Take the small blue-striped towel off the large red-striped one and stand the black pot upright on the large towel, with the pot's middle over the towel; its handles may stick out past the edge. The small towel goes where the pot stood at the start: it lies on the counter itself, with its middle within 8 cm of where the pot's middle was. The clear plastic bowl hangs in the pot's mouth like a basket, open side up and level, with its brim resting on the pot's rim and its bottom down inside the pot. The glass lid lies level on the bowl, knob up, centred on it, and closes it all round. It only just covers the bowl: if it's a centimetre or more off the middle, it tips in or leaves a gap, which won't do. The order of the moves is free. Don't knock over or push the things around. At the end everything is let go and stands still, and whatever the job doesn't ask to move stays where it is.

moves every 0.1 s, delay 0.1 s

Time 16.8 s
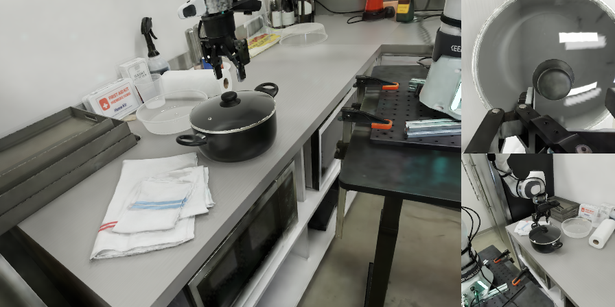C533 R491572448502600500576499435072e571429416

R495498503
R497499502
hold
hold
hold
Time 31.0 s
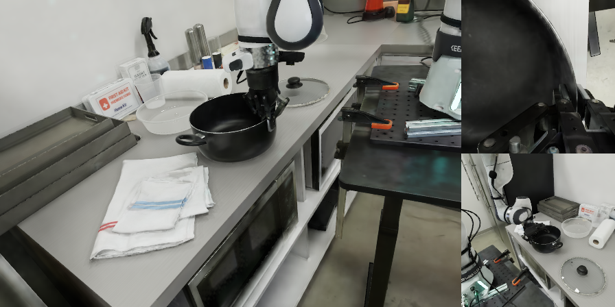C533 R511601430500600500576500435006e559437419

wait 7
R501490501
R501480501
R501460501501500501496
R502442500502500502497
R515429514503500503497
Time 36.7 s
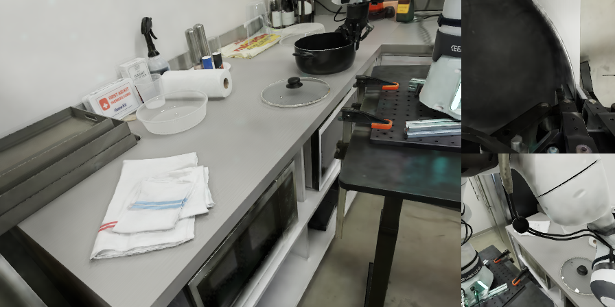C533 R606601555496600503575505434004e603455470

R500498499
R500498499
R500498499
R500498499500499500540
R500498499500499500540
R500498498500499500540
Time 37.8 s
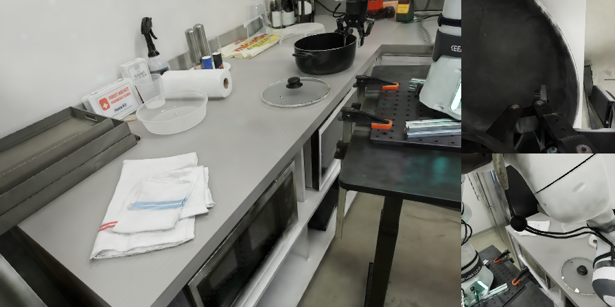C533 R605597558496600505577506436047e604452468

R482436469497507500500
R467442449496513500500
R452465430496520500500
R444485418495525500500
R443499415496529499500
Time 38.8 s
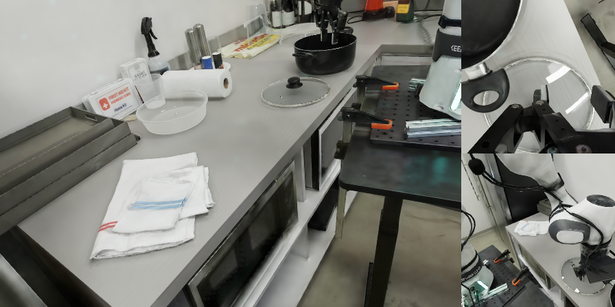C533 R572580521497600503539504408047e594431443

R449501429500532499500
R449501430500532499500
R449502431501532500500
R449502433501532500500
R450503434501532500500
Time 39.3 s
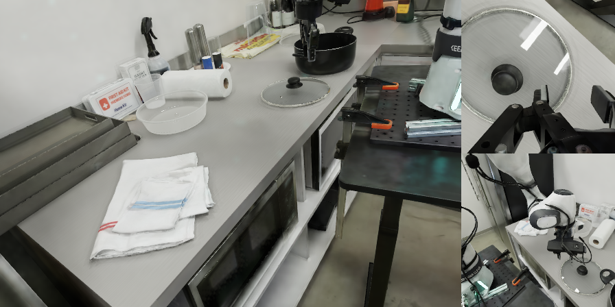C533 R549582494498600502502502400047e587427432

R449503435500532500500
R449503436500532500500
R448504437500532500500
R448504438501532500500
R447506438501532500500
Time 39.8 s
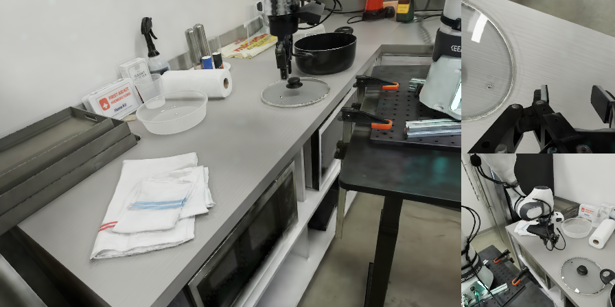C533 R527583467499600501464501407047e580427423

R447508440501532499500
R445510442500532499500
R442512444500533499500e464515479
R441514444500533498500
R440515443499533497500
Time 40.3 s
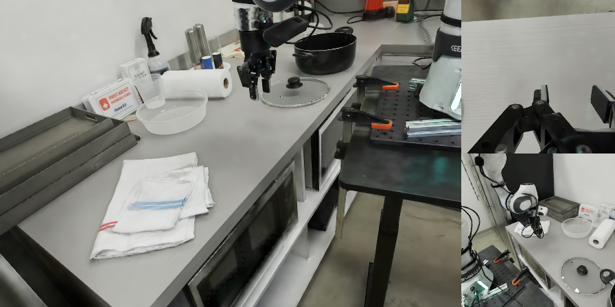C533 R507583441497600501432499426047e572428413

R440516441499533496500
R439516439499533496500
R438517438499533497500
R439522440499533497500
R440528443499532496500
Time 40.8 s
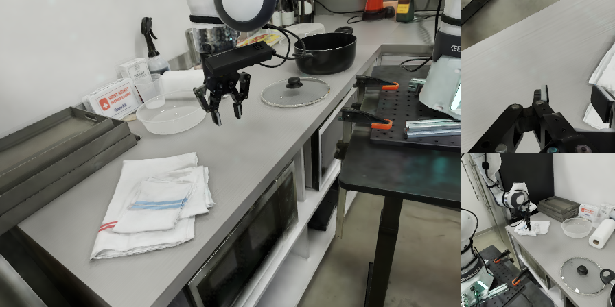C533 R485585416497600500410497457047e561434403

R451537457500524496500
R461544469500516496500
R475545485501510496500
R485542494500506496500
R491530498500505497500
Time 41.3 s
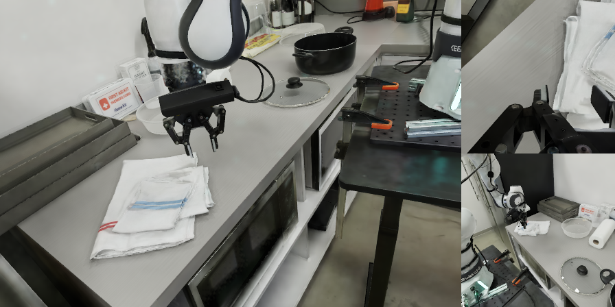C533 R471594401498600500403498477047e550444394

R493519499500504498500
R495511499500504499500
R496508498499504499500
R497507498499504499500
R498507499499503499500
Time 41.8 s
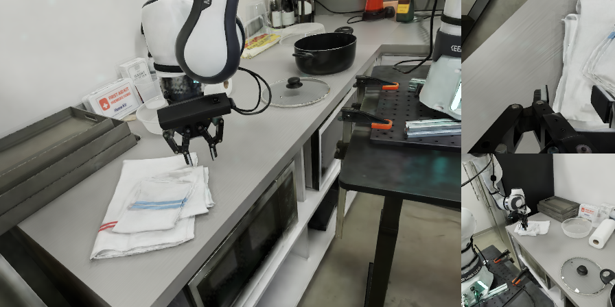C533 R469599401499600500402499478047e546448393

R498507499
R499506499
R500504499
R500502499
hold
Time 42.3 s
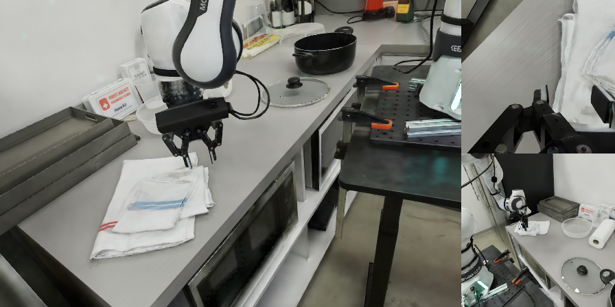C533 R468601401499600500402499480047e545450393

R501498499
R502498499
R502498500
R502498500
R502498501
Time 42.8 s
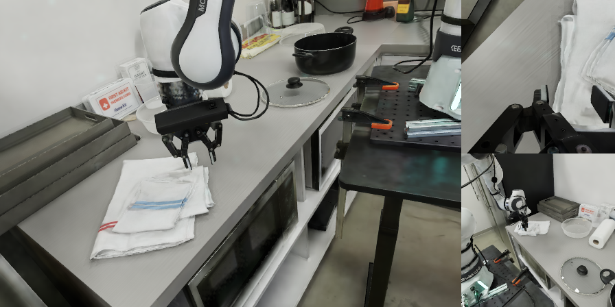C533 R468601400500600500402500480047e545450393

R501498501
R501498501
R501498501
R501498501
R501498501
R501498501
R501498500
R501498500
R502499500
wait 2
R502500500
R502508496
R503517493501499500500
R502525492
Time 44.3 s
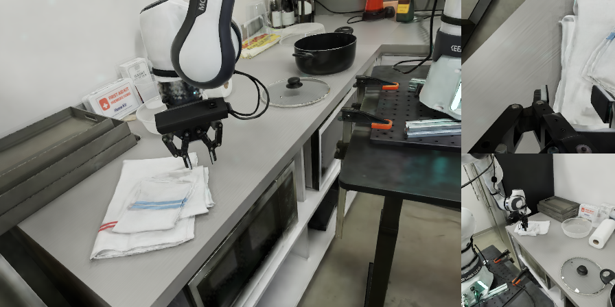C533 R469601400500600500402500480047e545450393

R500533492
R496535495
R492534497
R489530498
R487526498500500503500
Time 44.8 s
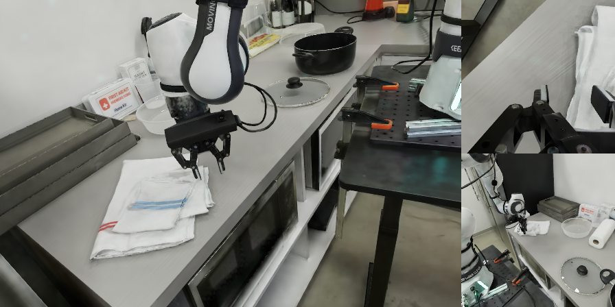C533 R473608398503600501402503479047e543453391

R486520498499500503500
R486515498499500503500
R486512499499500504500
R486510499499500504500
R487510499499500504500
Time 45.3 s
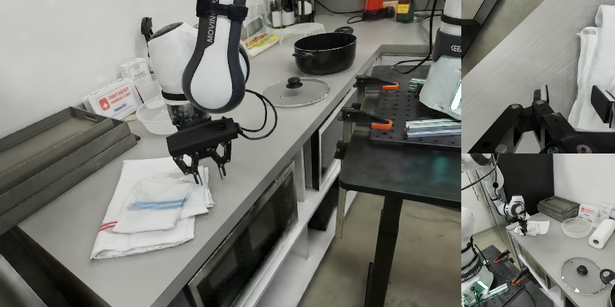C533 R472611398503600501402503479047e541456390

R488510499499500503500
R490510500
R493508500
R496505500
R498502500
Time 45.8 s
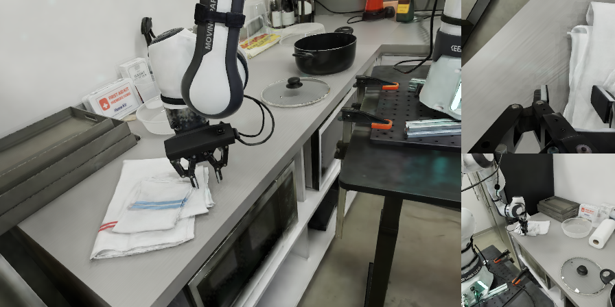C533 R469614398501600500402501479047e539458391

hold
R501498499
R502498500
R502498500
R502498500
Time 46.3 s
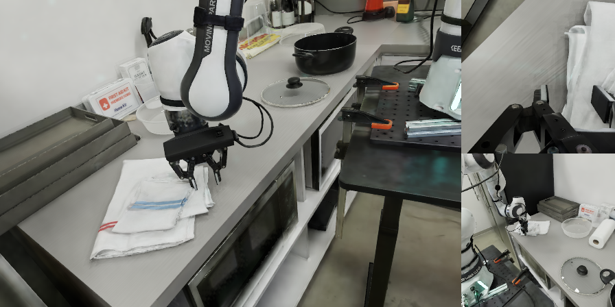C533 R469614398500600500402500479047e539459391

R502498500
R502498500
R502498500
R502498500
R502498500
R502498500
R502498500
R502498500
R502498500
R502498500
R502498500500500500460
R502498500500500500460
R502499500500500500460
R502500500500500500466
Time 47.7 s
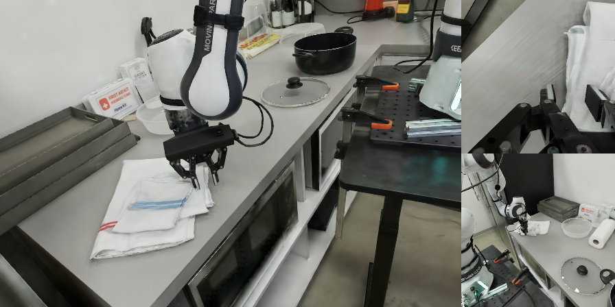C533 R469614398500600500402500479030e539459391

R501500500500500500475
R501501500500500500484
R500501500500500500491
R500501500500500500491
R499501500500500500491
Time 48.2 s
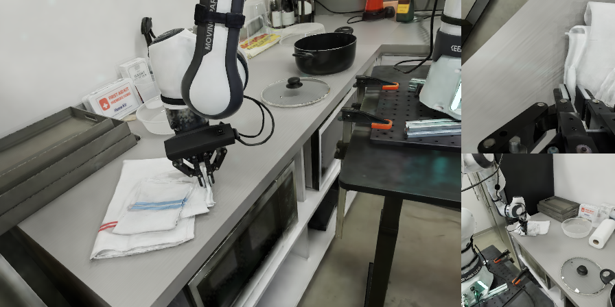C533 R469614398500600500402500479009e540457392

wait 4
R503489501
R506478502
R513458504
R519440506
R525434519500497499491
R530435530500493498491
R531452548501484498491
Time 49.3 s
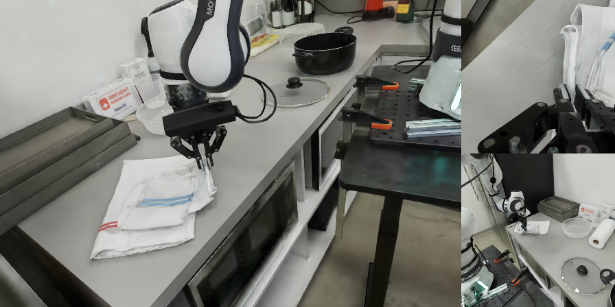C533 R472600400499600499403498478009e546449393

R530470562501477498491
R528486570501473498491
R524496574501470498491
R519499572501469499491
R515500569500468500491
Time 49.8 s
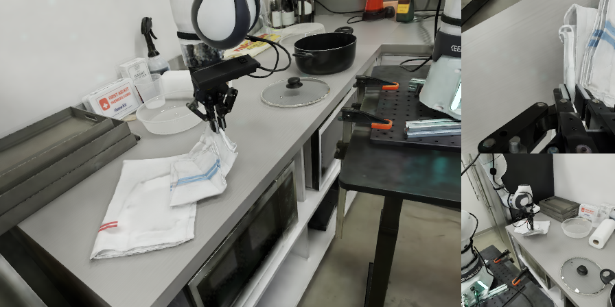C533 R481591424500600500413500451009e554439405

R514503567500468500491
R514506566501468501491
R515514564501475501491
R516523561501483501491
R519535555502490501491
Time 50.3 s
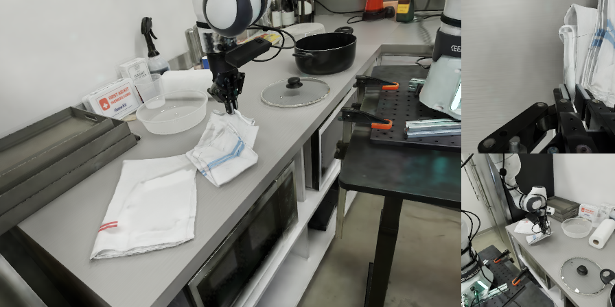C533 R489593449501600498436500424009e556440419

R520544551502494501491
R516545543502496501491
R512543537501497502491
R505535530501498502491
R501528525
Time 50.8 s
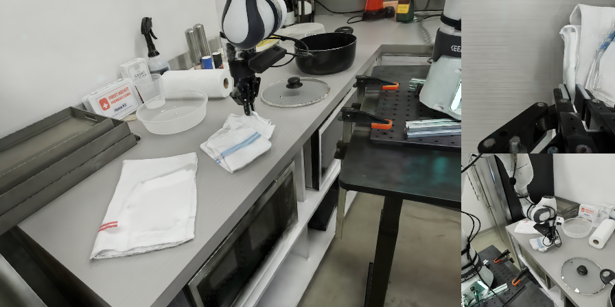C533 R501606466502600499440500420009e553447431

R497521520
R495517517
R493512513
R491509510
R491507508
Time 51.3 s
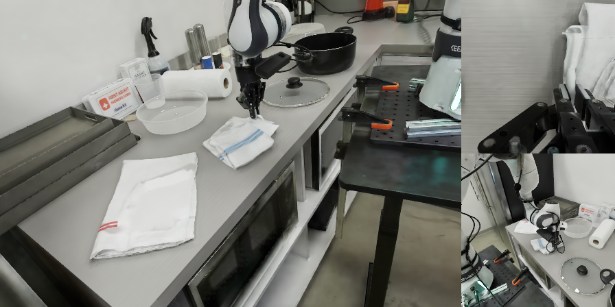C533 R503611470502600498440500420009e552451436

R490506507
R491506507
R491506508
R493506507
R495505505
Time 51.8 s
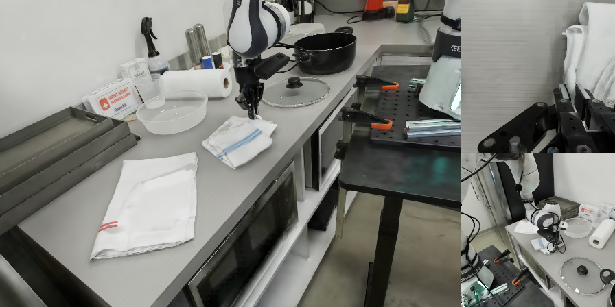C533 R502612471501600499441500419009e552452437

R497503502
R498501500
hold
R500498498
R501498499
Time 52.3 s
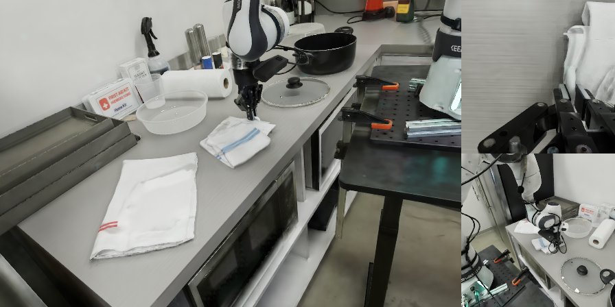C533 R501613473500600500441500419009e551454438

R501498499
R501498499
R501498499
R501498499
R501498499
R501498499
R501498499
R501498499
R501498499
R501498499
R501498499
R501498499
R502499499
R502499499
R503500499
R502500500
hold
R501500500500500500540
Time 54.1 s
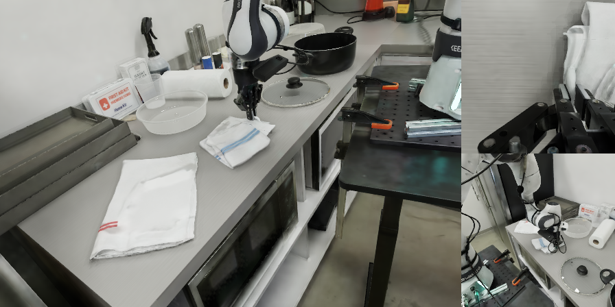C533 R501613472500600500441500419009e551453438

R501499501500500500540
R501499501500500500540
R500499501500500500540
R500488501500500500533
R500478501500500500525
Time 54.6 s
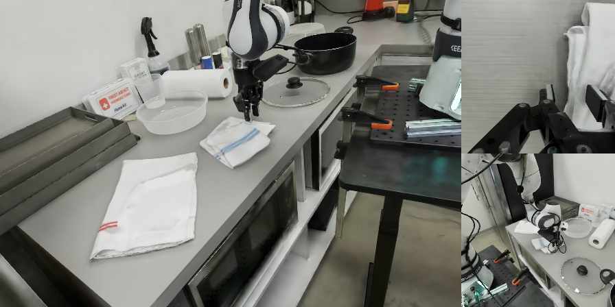C533 R501613472500600500441500419040e552452437

R501455500500500499516
R502437498500500499508
R508421501
R515413503
R537428518499491498500
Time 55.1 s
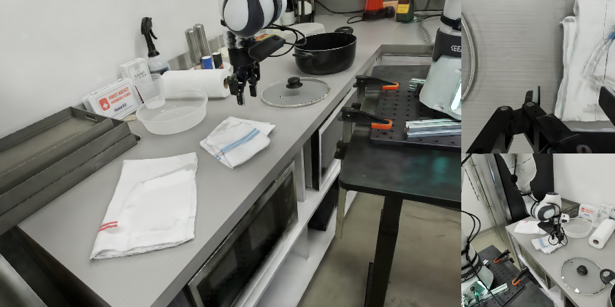C533 R500596474499600501441500419061e559443433

R555447531499483498500
R569471543498475498500
R576488550498470499500
R576497553498468499500
R572500552499467499500
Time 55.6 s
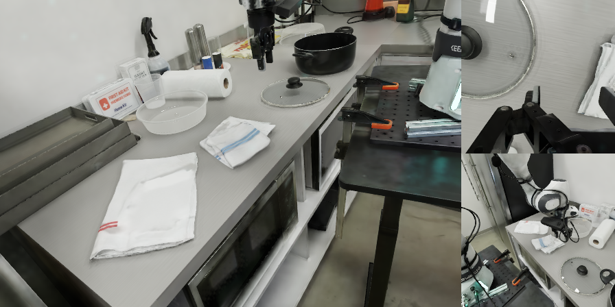C533 R520579488500600501460501408061e577431431

R567500551499466500500
R564499551499466501500
R563498552499466501500
R562498554499466501500
R560497556499466501500
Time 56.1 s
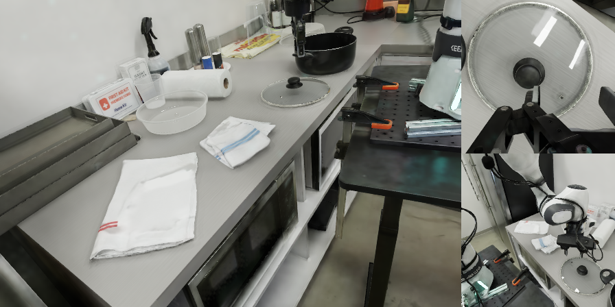C533 R549580508501600501498501400061e586430439

R559498558498466501500
R559500560498466501500
R559504562498466501500
R559507563498466501500
R559509564498466501500
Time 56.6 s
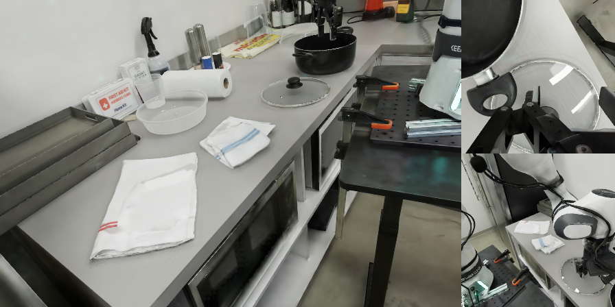C533 R575577527501600502538501407061e596432445

R559510564498466501500
R558511565498466501500
R549513558498472501500
R541516552498478501500
R526520540498485501500
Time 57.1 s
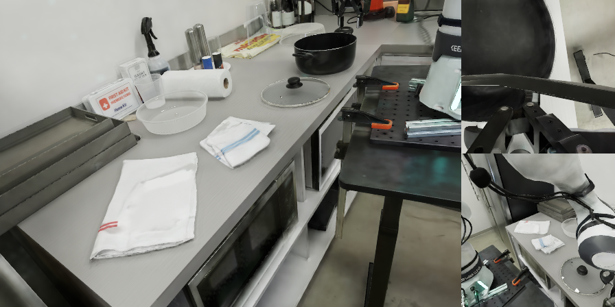C533 R600577547501600502568500427061e604438455

R514523531498490502500
R504520522498494502500
R498515516498496502500
R497510512498496502500
R497507510498497502500
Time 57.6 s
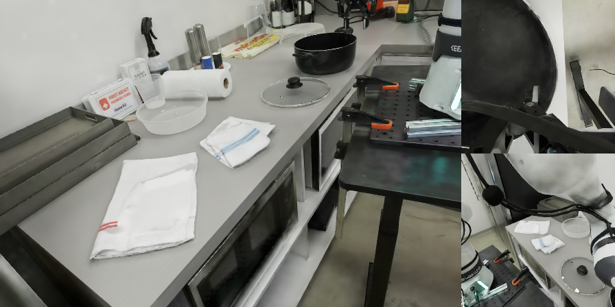C533 R606581553502600501574500433061e606443461

R497506509498497502500
R498506509498497502500
R498506508499497502500
R499505506
R499504504
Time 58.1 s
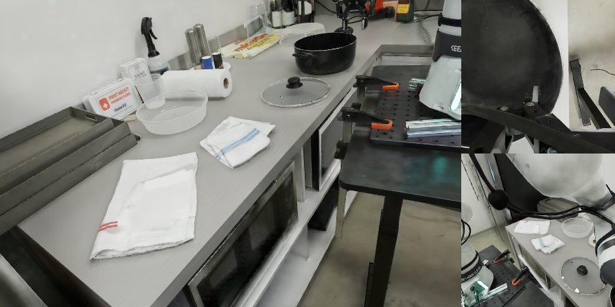C533 R605582555501600500576500435061e607445462

R499501501
hold
R499498499
R499498498
R499498498
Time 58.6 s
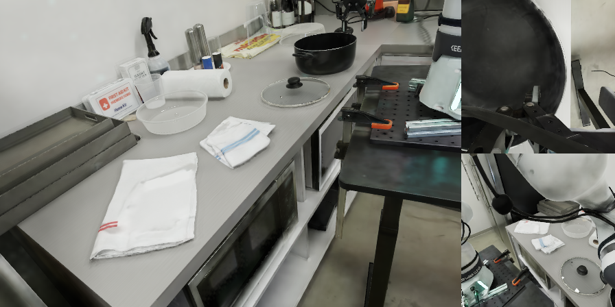C533 R605584556500600500576500435061e607446464

R499498498
R499498498
R499498498
R499498498
R499498498
R499498498
R500498498
R500498498
R500499498
R500500497
R500500497
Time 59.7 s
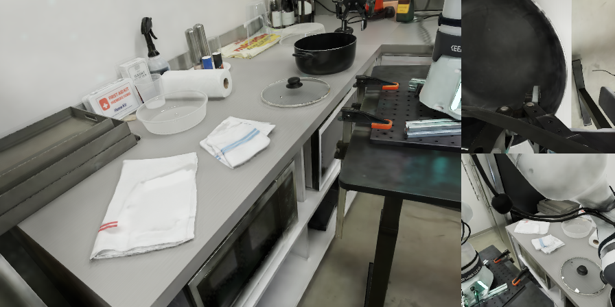C533 R605583556500600500576500435061e607446463

R500500498
hold
hold
hold
R502512501500500500477
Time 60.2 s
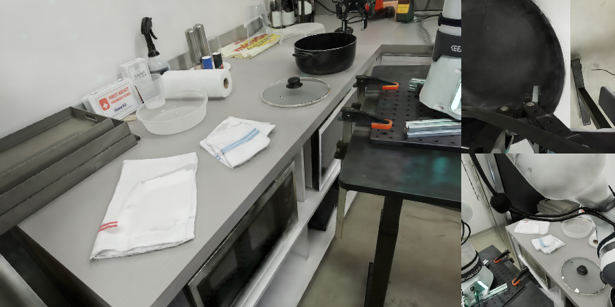C533 R605583556500600500576500435061e607446463

R505523503500500500477
R506535504500500500480
R506545507501501499489
R506546510
R505542513
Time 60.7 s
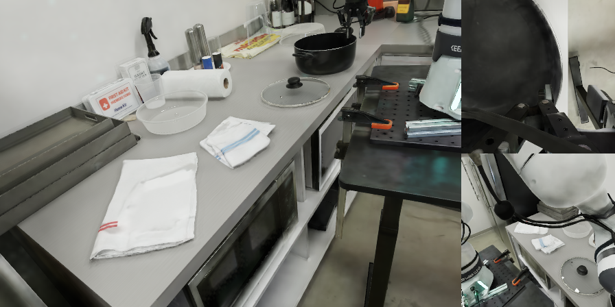C533 R606590553500600498576499435038e607448465

R504534515
R503527517
R503519517
R503514516
R503510516
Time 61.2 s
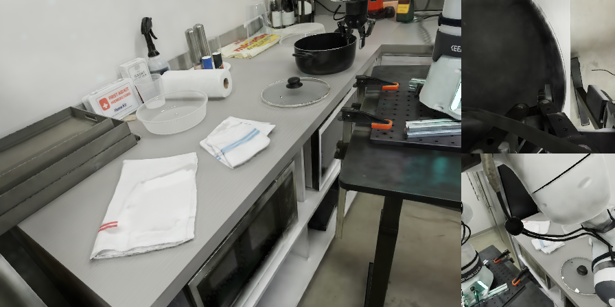C533 R606598553500600497576498435038e607453469

R503509515
R503509515
R503510514
R503509512
R502508508
